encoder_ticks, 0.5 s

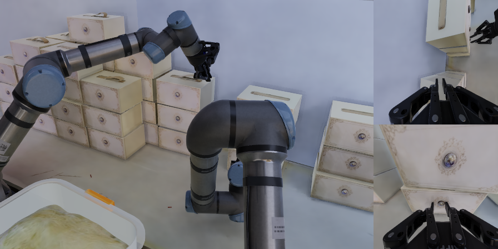R joints -57 -134 -116 41 74 8, 704 -272 69, 85 22 -47, 25 -97 1, 36. L joints -120 -131 -39 -67 103 55, 741 -32 389, 57 -7 -82, -81 -17 -55, 15. Camera -316 -666 831, 72 51 -47, 58 -82 0
1394,525,726,2509,2893,2140,36,685,556,1602,1290,3220,2677,15

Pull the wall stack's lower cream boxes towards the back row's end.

1345,566,660,2522,3003,1889,36,685,557,1602,1290,3220,2677,15
